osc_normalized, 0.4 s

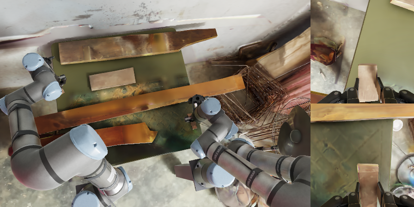R 293 -290 52, -1 0 -100, 1 -100 0, 32. L 591 401 99, 0 0 -100, 29 -96 0, 33. Camera 120 86 1239, 25 -15 -96, -20 -97 10

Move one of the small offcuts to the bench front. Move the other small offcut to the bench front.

[0.001, 0.002, 0.000, 0.000, 0.000, 0.000, 0.99, -0.024, 0.003, 0.010, 0.006, 0.009, -0.026, 1.00]
